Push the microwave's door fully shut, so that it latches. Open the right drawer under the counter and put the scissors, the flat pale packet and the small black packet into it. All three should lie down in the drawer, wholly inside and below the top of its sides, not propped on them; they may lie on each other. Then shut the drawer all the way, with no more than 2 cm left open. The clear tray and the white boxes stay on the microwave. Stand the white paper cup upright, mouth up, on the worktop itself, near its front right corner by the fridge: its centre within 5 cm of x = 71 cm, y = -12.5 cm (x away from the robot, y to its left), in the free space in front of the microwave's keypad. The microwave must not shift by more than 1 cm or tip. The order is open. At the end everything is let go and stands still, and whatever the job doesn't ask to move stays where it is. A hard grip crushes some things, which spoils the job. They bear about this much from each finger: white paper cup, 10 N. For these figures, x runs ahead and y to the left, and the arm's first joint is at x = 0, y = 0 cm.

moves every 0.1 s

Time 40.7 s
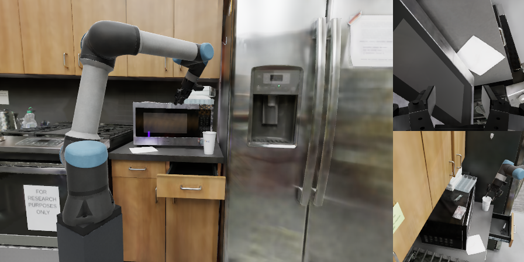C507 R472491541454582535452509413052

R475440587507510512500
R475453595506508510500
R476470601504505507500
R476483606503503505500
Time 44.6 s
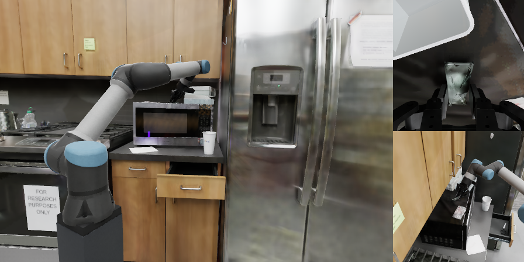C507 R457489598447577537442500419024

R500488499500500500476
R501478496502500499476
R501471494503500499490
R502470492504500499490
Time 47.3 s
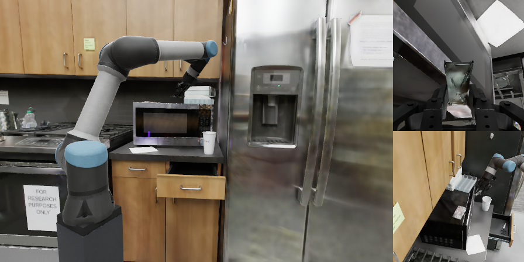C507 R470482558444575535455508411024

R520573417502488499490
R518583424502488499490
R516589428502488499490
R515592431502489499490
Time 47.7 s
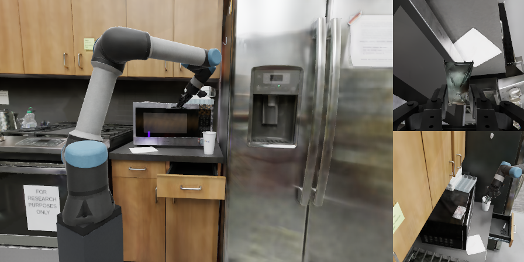C507 R474500539442575531464510407024

R514594432502489499490
R514594433502489499490
R514595435502489499490
R514596436502489499490
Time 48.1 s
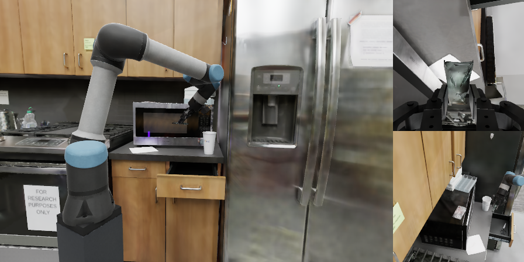C507 R478523523440575527473512405024

R512600443502490499490
R511603449502491499490
R508608461501492500490
R506612471501494500490
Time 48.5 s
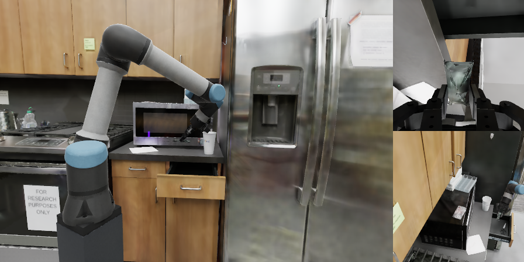C507 R481547510439575524480515403024

R504615483500496500490
R502616493
R500610499
R499604503
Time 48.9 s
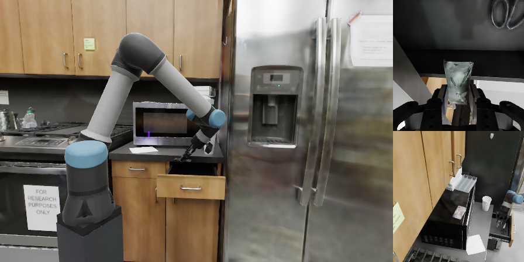C507 R482573508439576523483515403024

R498586503
R497571503
R496555502
R496545501
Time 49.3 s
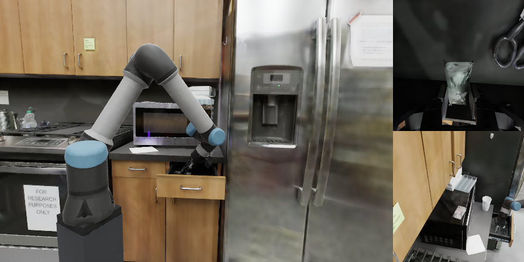C507 R482591509439576523483515403024

R496532500499500501516
R496522500499500501516
R496513500499500501516
R497508500500499501516
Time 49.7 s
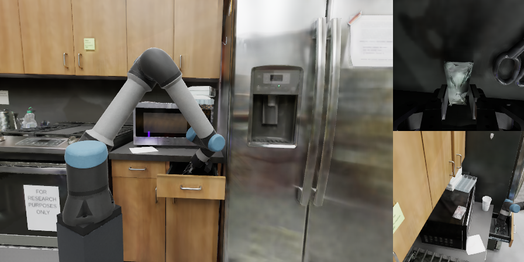C507 R482596509439576523483515403032

R497506500500499501515
R497504500
R498503500
hold
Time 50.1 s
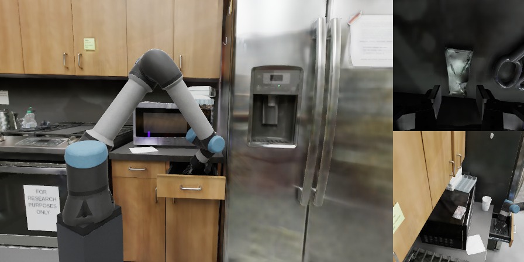C507 R481598509438575522483515403040

hold
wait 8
R501488500
R501478500
R501461498500501499500
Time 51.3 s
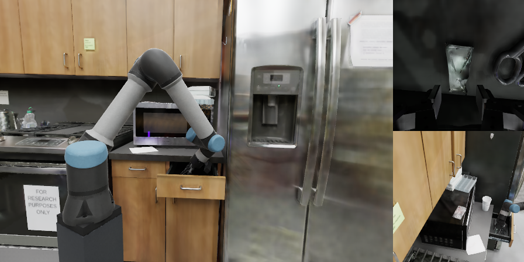C507 R481596509438575522483515402040

R500448497
R500429494499501497500
R500414491498502496500
R496403493498502495500
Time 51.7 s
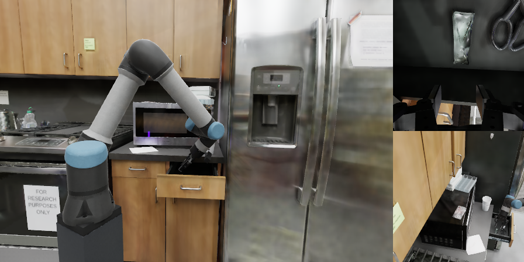C507 R481580508439576522483515403040

R491396495498502494500
R481396505498502494540
R471397513498502494540
R460402524497502494540
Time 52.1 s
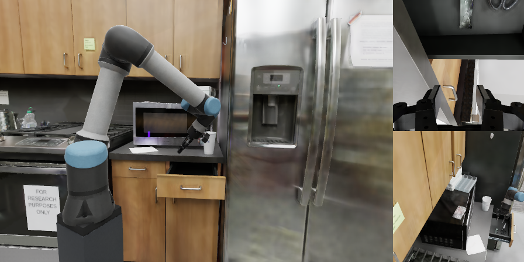C507 R477556508443579522482514403045

R452406532497502494540
R447410538498502494534
R444412541498502494520
R442413543498502494505
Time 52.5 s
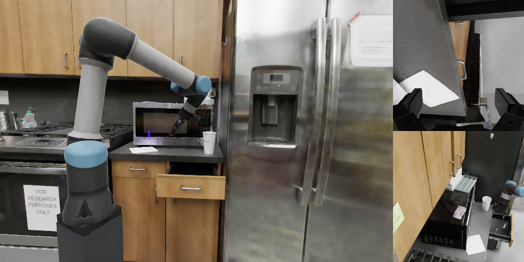C507 R466534517448583521481512403081

R441413543498502495500
R441414543498502495500
R441414543498502495500
R441414544498502494500
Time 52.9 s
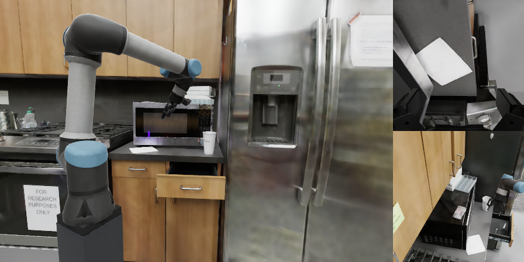C507 R452513528452585520480511403083

R441414544498502494500
R441417549498502494500
R442421554498502495500
R445432566498501496500
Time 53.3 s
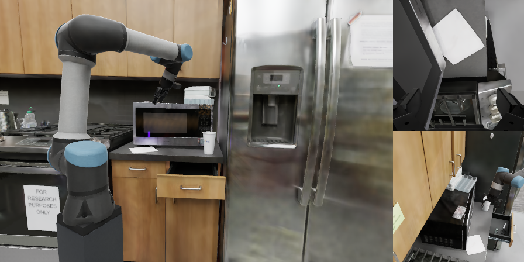C507 R439492540456588519479511403083

R449441575498501496500
R455457587499501497500
R460470595
R467484598
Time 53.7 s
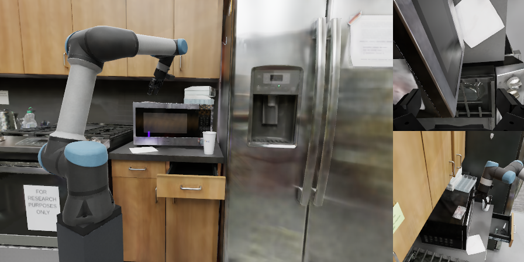C507 R428480560459589519479511403083

R472494597
R479500583
R483504568
R489505546
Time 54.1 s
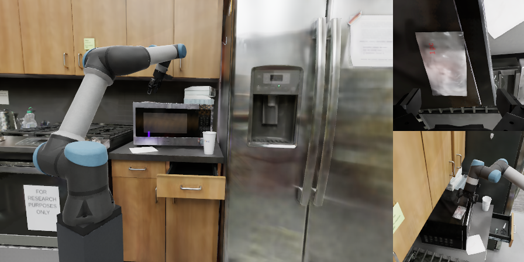C507 R423478581459589519478511403083

R493505528
R496505515
R498504508
R499504504
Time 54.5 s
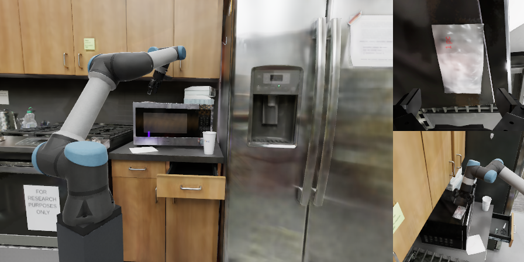C507 R422478586459589519478511403083

R500504503
R500504502
R500503501
hold
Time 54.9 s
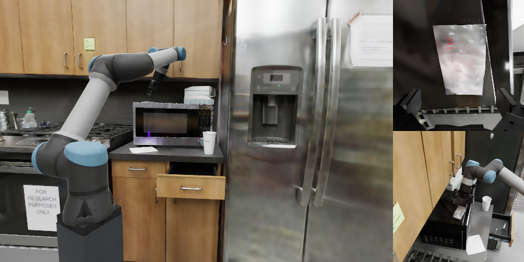C507 R422479586459589519478511403083

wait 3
R500509500495500500500
R499519500491500500500
R498526500490500500500
R496531501490500500500
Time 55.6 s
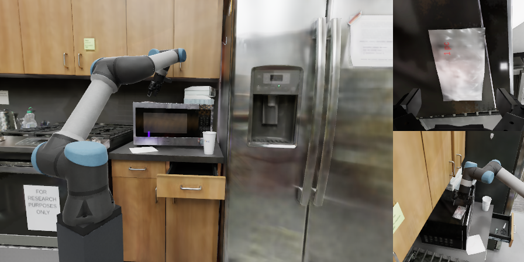C507 R421483586459590514478505403083

R496529501493500500500
R495526501495500500500
R496520501
R497517501
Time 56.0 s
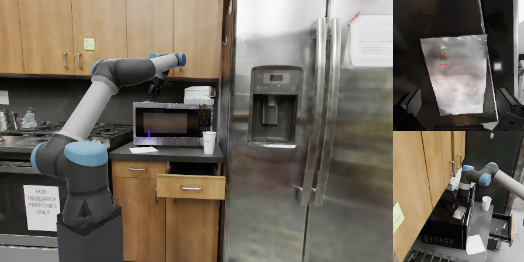C507 R420489587459591509478500402083

R498511501
R499507500
R499502500
hold
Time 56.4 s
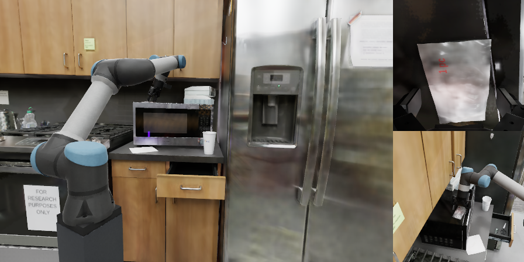C507 R420492587459591508478499402083

R499498499501500500460
R499498499501500500460
R499498499501500500460
R500498499
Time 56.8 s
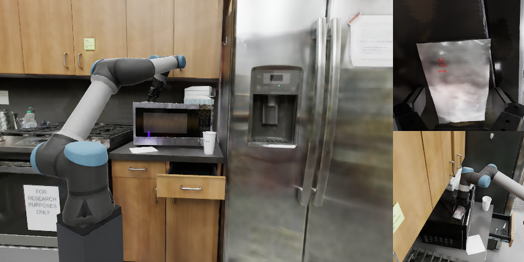C507 R420492587459591509478500402067

R500498500500500500460
R500501499500500500460
R500496499499500500460
R500490499500500500460
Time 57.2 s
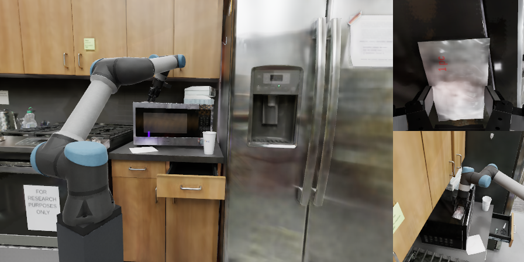C507 R420491587459591510478500402056

R501479496501500500460
R501471494503500500490
R502469493504500500490
R502468492505500500490
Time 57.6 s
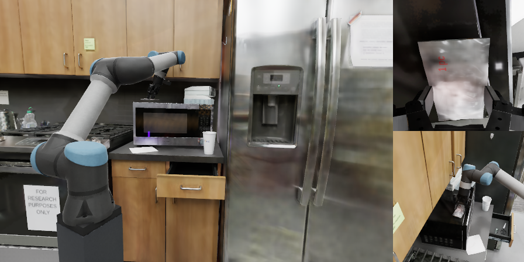C507 R419485585459591511478502402056

R502475493504500500490
R502482495
R502489497
R503494498
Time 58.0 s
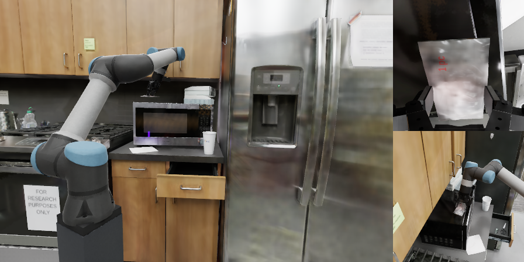C507 R419481584459590513478505402056

R503496499
R503497500
R502498500
R502498500
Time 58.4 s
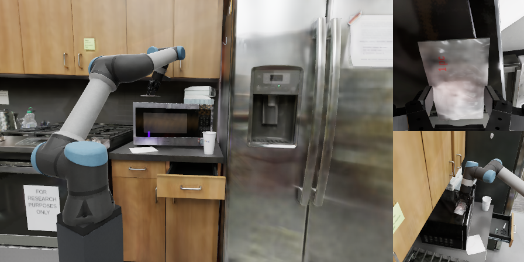C507 R420480584459590514478505403056

hold
hold
hold
R500502501
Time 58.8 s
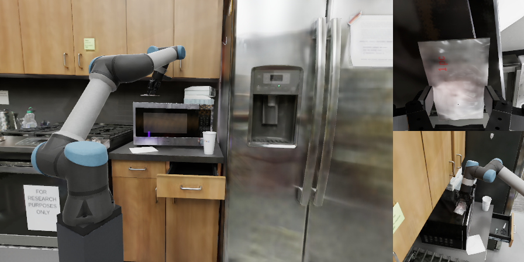C507 R420479584459590514478505403056

R499503501
R499503501
R499503501
R499502501
R507502493
R515501486
R532500470500498500490
R547497456
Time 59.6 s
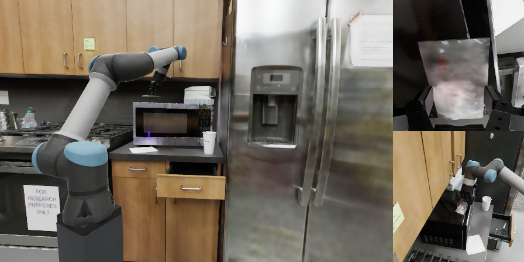C507 R424480581459590513479505402056

R561496442501497500490
R571496432501497500490
R575504426501497500490
R577511422500497499490
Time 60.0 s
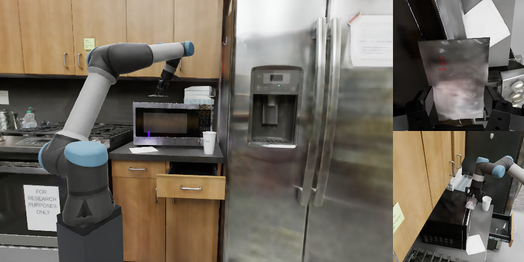C507 R440481566458590513481505402056

R573526423500497499490
R569539424500496499490
R563553427501496499490
R557564430501496499490
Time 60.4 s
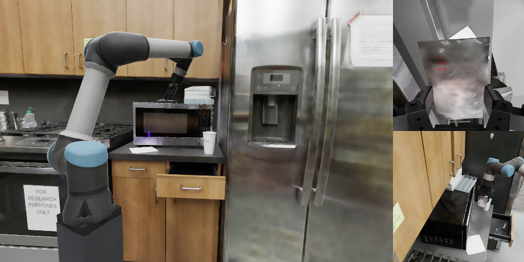C507 R457490548458590511484505401056

R553571432501497500490
R551575434501497500490
R550577435501497500490
R549578436501497499490
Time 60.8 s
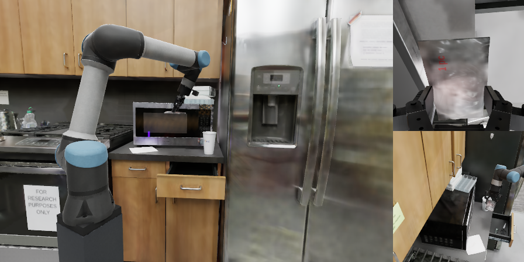C507 R469508533458590511487505401056

R549578436501497499490
R549578436501497499490
R548579437501497499490
R547581439500497499490
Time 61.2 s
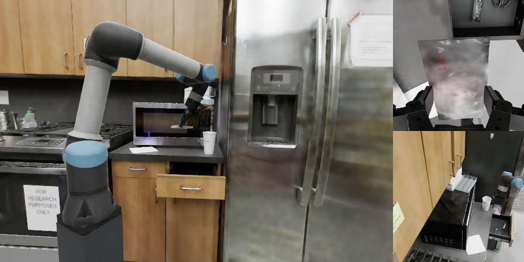C507 R481528517458590510489506401056

R543586445500497499490
R539591452
R531598463
R524603473500498500490
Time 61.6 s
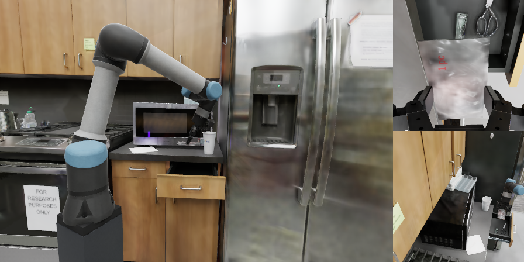C507 R490550506458590509491506401056

R516608485
R510610494
R505604499
R502598503
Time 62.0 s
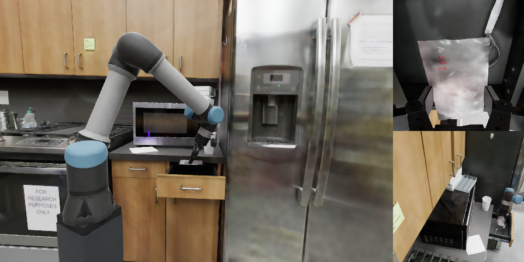C507 R494575504458590509492506400056

R501580502
R500565502
R499550501
R499540501
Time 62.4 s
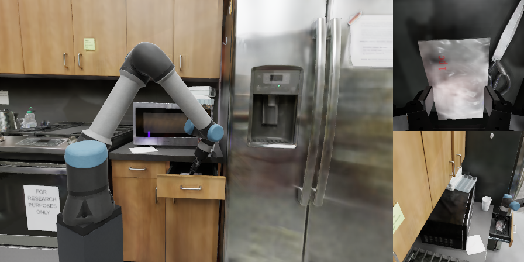C507 R494593504458590509492506400056

R499527501500500500520
R499517500500500500520
R499509500500500500520
R499505500500500500520
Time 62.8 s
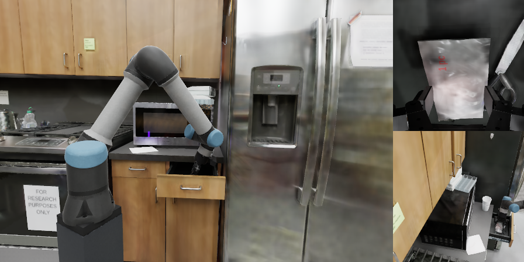C507 R494598504458590509492506400063

R499502500500500500519
R499501500500500500505
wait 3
R499489500
R500479500
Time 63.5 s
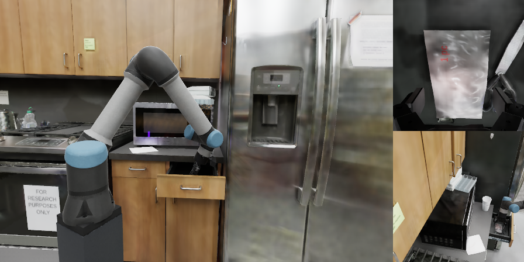C507 R493598504458590509492506400075

R498461499503501497500
R497446497506501495500
R492429489513503489500
R487416481518504485500
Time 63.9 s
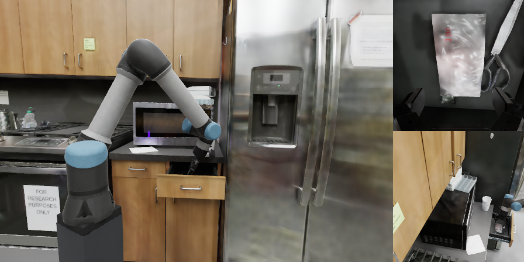C507 R492587503462591513492511401075

R479425459523505481460
R472438439525506478460
R467459421526506477460
R463476409526506477490
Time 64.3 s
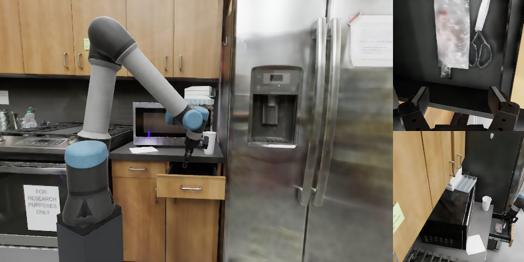C507 R486571490478592533490532406059

R461492404525506477460
R460504403525506477460
R467533426520505481463
R475558451516504485465
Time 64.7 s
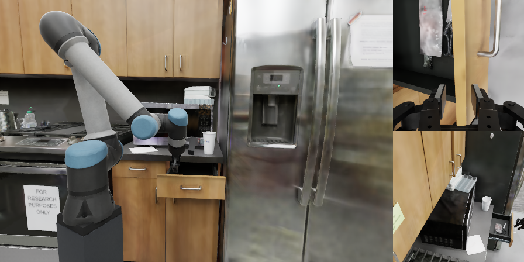C507 R476572468495585552494552415024

R485570478510503490470
R491573496506502493482
R495562506503501496495
R497552511
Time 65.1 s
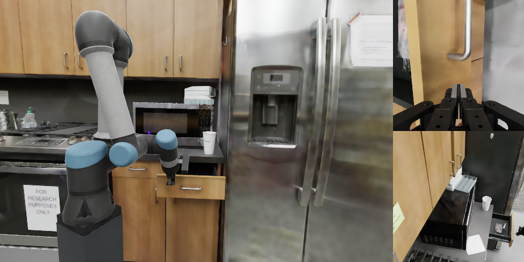C507 R474589465502582557496557418001

R498537513
R499525515
R500515516502500500499
R501508517
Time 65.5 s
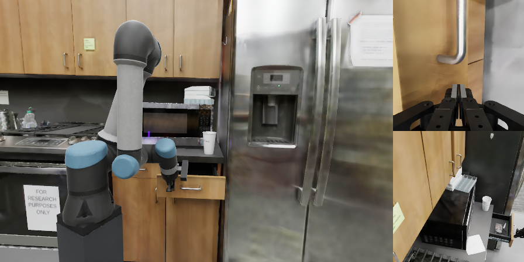C507 R473596468503582558496558419001

R502504517
R502502517502500500499
R503501519503500499499
R503500521505500499499
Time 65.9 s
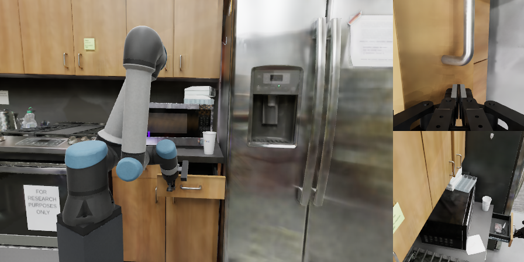C507 R473597473503580559496559420001

R503501534509500499499
R504501546514500499499
R504501560519500499499
R504502570522500499499
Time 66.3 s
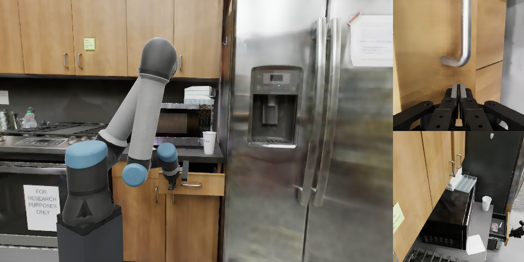C507 R474597483503574567496567426001

R504502576524500499499
R503502580525499499499
R502502580525499499499
R501502579524499499499
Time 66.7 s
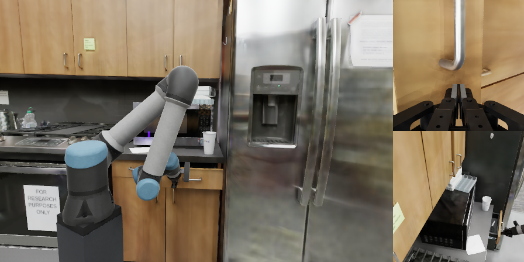C507 R476598501504559581497581441001

R501502574521499499499
R500501568517499499499
R500501562514500499499
R500501558511500499499
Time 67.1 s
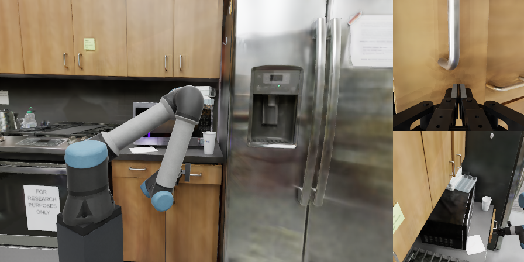C507 R476598518504546589498589454001

R501500548508500500499
R501500538505500500499
R501500529503500500499
R501500522
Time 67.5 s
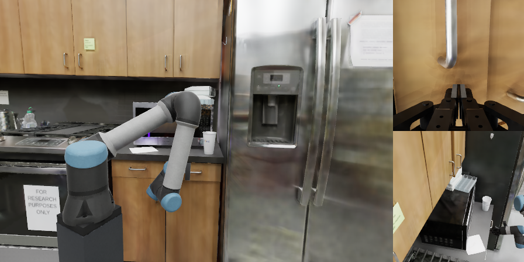C507 R476599528504541591497591459001

R501500515
R501500510
R502500506
R502500503
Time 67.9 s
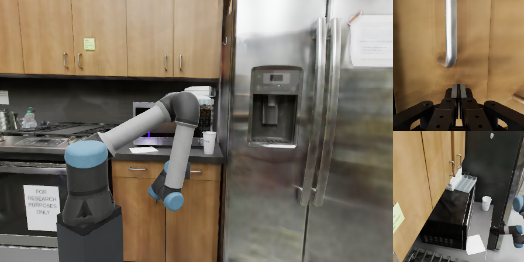C507 R476599531504541591498591459001

R502500501
hold
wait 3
R500497492
R500494485
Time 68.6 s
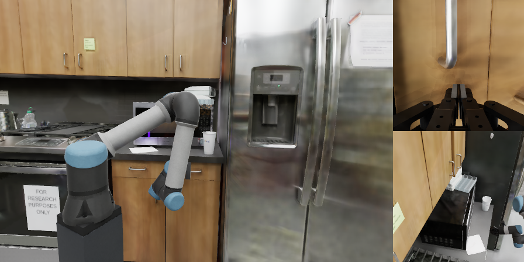C507 R476598531504541591498591459001

R500487471
R499481459
R499474450500500500540
R499470445500500500540
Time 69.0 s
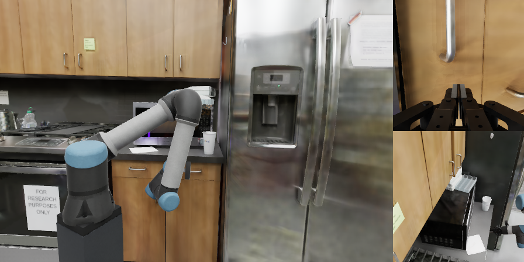C507 R476595522504541591498591459001

R498467443501500500540
R498465443501500500540
R498469451501500499540
R498473458501500499540
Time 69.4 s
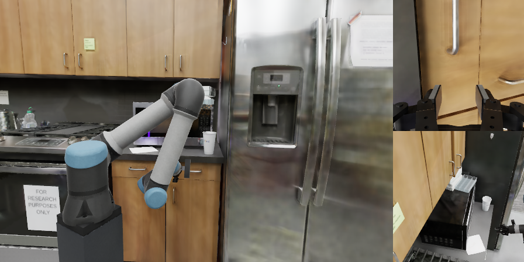C507 R476588509504541591498591459040

R499480471500500499540
R499487482500500500540
R499491490500500500538
R500495495500500500527
